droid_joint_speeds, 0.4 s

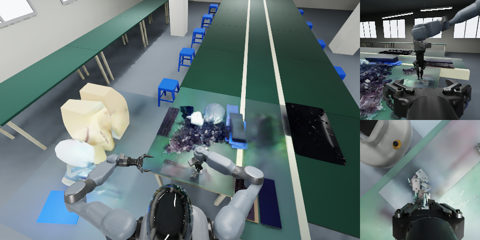R joints 6 50 -57 91 -14 -21 -75, 452 -157 25, 0 0 -100, 86 51 0, 16. L joints -2 -26 64 -70 -76 -30 76, 438 193 183, 0 -98 -17, -100 0 0, 103. Camera -45 -37 1284, 64 2 -77, 1 -100 -2

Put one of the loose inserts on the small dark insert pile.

[0.00, 0.00, -0.01, 0.00, 0.00, 0.00, 0.00, 1.00, 0.00, 0.00, 0.00, 0.00, 0.00, 0.00, 0.00, 0.00]
